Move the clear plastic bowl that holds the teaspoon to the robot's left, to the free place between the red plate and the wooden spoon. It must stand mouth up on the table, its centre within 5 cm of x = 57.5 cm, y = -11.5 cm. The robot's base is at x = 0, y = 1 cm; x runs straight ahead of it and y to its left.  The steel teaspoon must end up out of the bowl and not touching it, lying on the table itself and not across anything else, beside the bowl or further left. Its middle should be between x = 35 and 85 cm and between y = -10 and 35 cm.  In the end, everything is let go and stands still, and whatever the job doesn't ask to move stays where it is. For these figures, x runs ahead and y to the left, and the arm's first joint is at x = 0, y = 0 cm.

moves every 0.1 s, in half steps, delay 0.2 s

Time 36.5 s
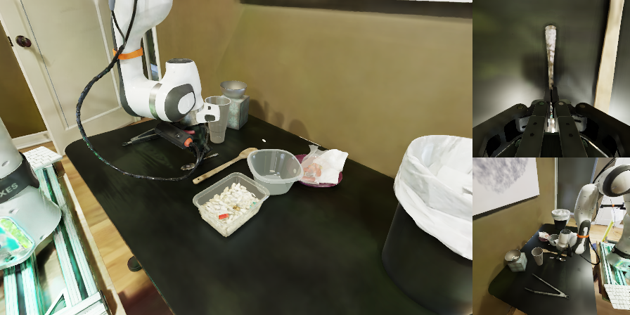C534 R476624424510599512574500432006e439464376

R499496498500500500530
R499492498500500500530
R496488497500500500527
R495484494500500500518
R489462488500500500509
R481442481
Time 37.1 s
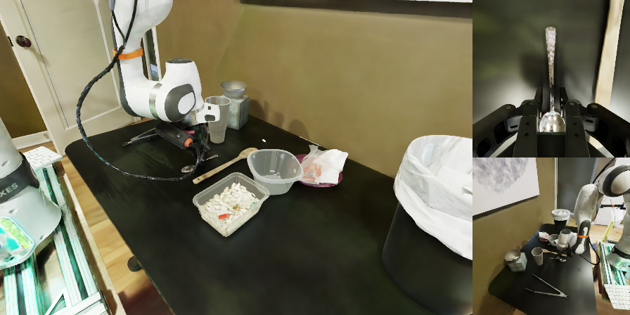C534 R476624424510599512574500432030e438463376

R469410466
R458386454
R450370443
R444362436
R452394446
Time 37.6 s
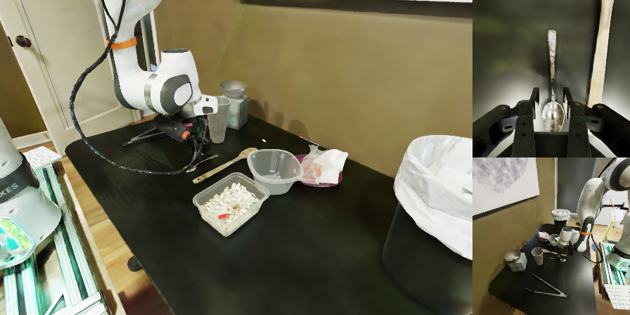C534 R474615423512598514574501433035e435457371

R464428453
R476462463
R483482471495500503500
R485492476495498503500
R487492480495498503500
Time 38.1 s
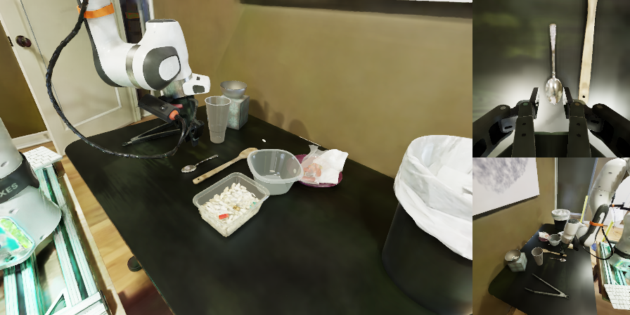C534 R470601419512598514574501432035e426446359

R492490484
R496488488
R499490494
R500494496
R500500500
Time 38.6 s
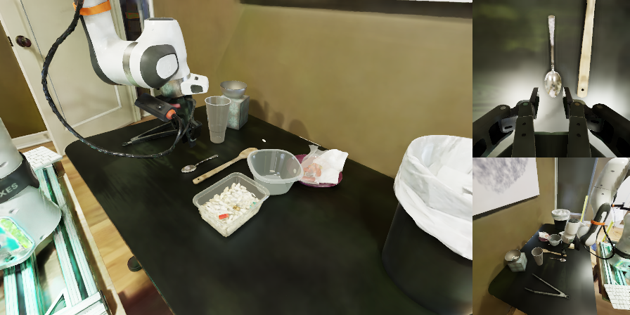C534 R468600416511599511573500432035e426445357

hold
R501504502
R501504502
R501504502
R501504502
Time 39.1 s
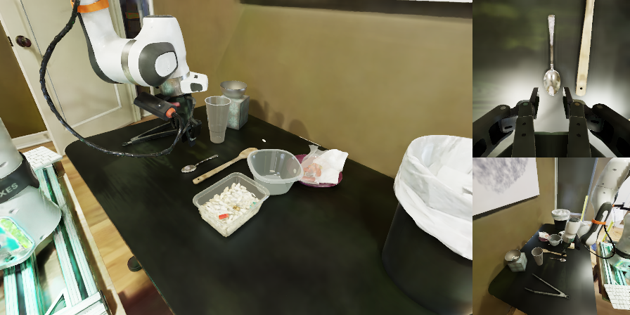C534 R468600415511599511574500433035e425444356

R501504502
R501504502
R501504502
R501504502
R501504502
R501504502
R501504502
R502502504
R502502504
R503500505
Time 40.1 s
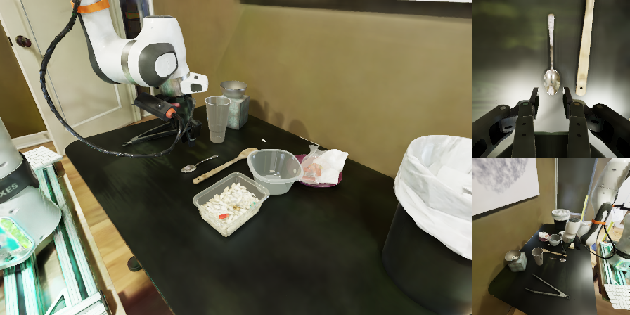C534 R468600415510599511574500433035e425444357

R503500505
R503500505
R502500504
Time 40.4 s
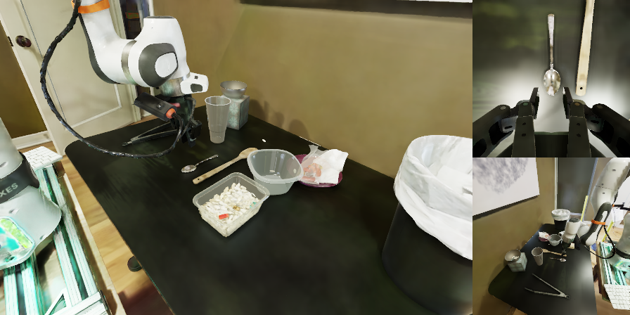C534 R468600415510599511574500433035e425444357

done
